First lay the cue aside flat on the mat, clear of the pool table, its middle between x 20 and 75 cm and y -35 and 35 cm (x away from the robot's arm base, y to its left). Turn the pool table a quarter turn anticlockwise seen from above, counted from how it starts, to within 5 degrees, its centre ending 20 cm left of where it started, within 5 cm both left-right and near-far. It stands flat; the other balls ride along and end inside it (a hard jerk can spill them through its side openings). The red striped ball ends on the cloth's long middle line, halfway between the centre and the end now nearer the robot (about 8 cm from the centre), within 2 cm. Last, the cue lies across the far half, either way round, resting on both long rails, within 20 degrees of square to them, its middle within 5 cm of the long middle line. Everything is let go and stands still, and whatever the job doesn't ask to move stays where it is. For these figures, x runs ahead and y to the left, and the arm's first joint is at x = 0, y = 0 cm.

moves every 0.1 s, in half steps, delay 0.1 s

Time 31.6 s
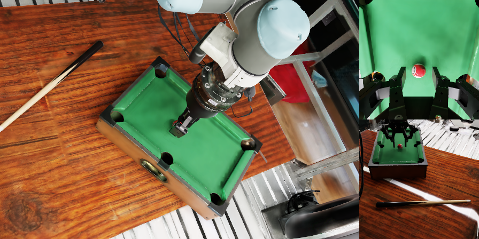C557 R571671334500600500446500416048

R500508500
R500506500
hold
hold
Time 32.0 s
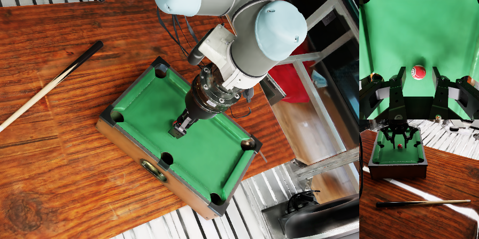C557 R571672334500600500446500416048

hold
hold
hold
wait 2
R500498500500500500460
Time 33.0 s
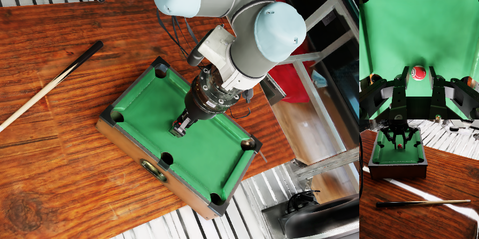C557 R571673334500600501446500416031

R500488500500500500476
R500476498500500500476
R500466498498500500476
R500464498
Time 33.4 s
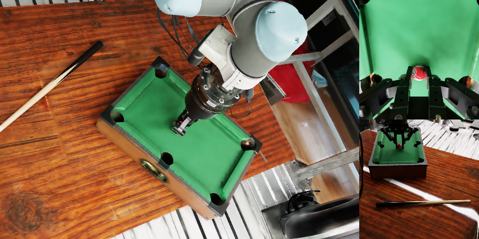C557 R571672334499600501446501416024

R500464498
R500474498
R500482500
R500488500
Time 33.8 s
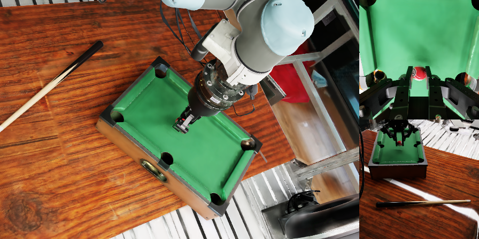C557 R571668334500600500446500416024

R500492500
R500494498
R500494498
R500494498
hold
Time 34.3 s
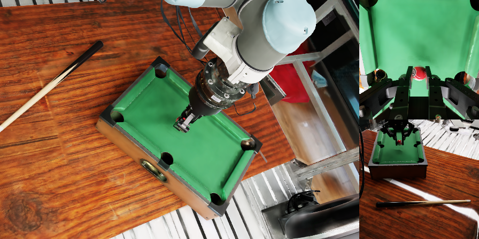C557 R571667334500600500446500416024

hold
hold
hold
hold
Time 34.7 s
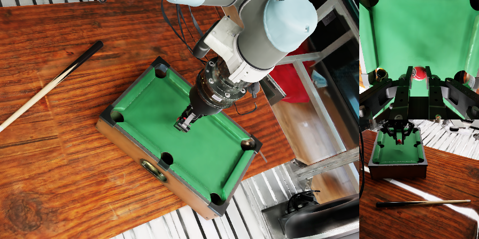C557 R571667334500600500446500416024

hold
R490502508
R481502517
R458506537
R439510551
R441522552
R449534545
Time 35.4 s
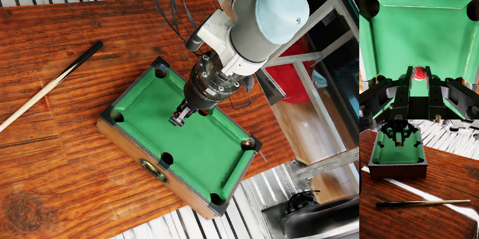C557 R567667337500600500446500416024

R466534530
R478530518
R488522510
R493514505
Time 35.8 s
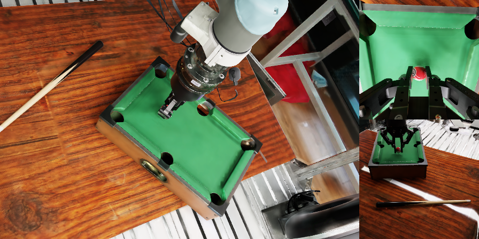C557 R562671342500600500446500416024

R497508504
R498504502
hold
hold
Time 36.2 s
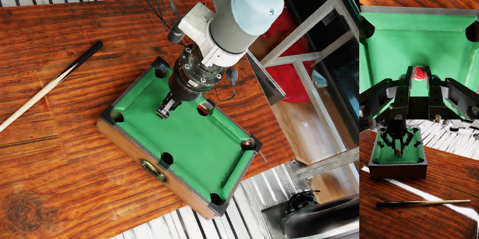C557 R561672342500600500446500416024

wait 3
R500500500502500500520
R502500500502500500520
R502490500502500500520
R502478500500500500520
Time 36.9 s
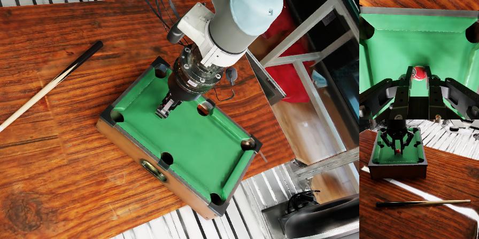C557 R561672342500600500446500416026

R500462500500500500517
R498448500
R485452503500512500500
R472462509500522500500
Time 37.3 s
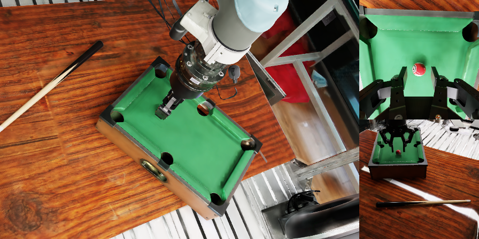C557 R561668342499600501446500416044

R444476516500544500500
R422486524500560500500
R394494533502582500500
R372498539502596500500
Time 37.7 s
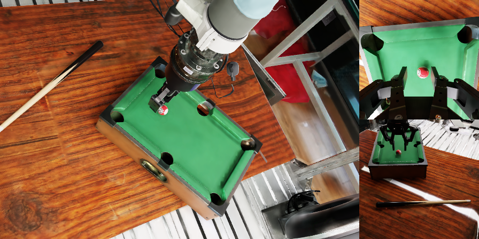C557 R555664344500600501434500425044

R359504544502608500500
R351510547502614500500
R346520548502618500500
R344528547500620500500
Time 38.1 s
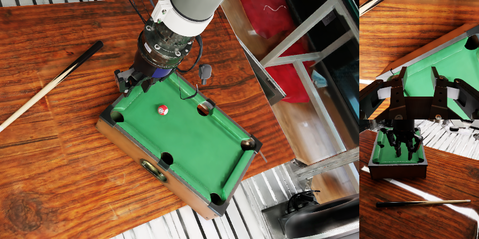C557 R539665348500600502409500459044

R344540547500622502500
R344548547500622502500
R353554545500614500500
R361558543500606500500
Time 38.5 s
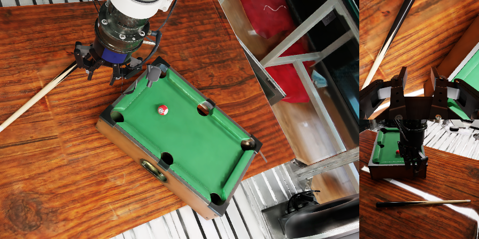C557 R520669354500600502400500509044

R385552537500588500500
R405548531500574500500
R435536522500552500500
R457528514500534500500
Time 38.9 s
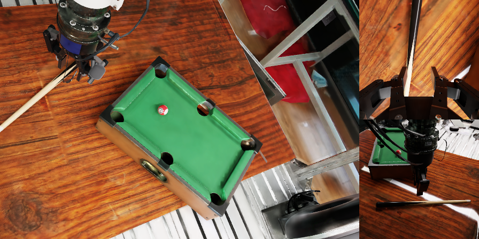C557 R505675358501600502411500546044

R476518508500520500500
R487512504500510500500
R495506503
R498504502
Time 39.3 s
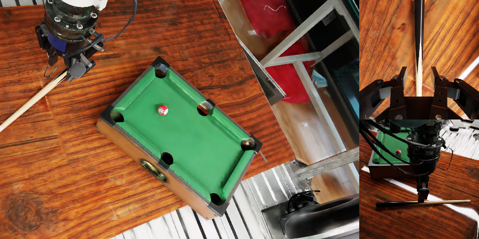C557 R501678360501600502417500556044

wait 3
R500508500
R500512500
R500530500
R500546500
